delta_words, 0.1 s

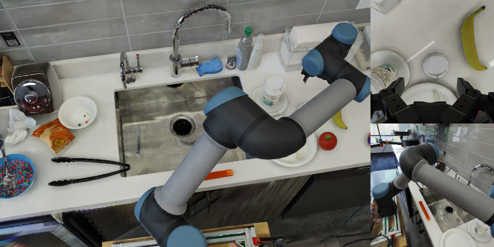R 505 1190 819, 0 100 0, 89 0 -46, 85. Camera 1531, 0 88 48, 100 0 0

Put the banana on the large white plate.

R right 56 down 17 near 13 ccw 14 close 39
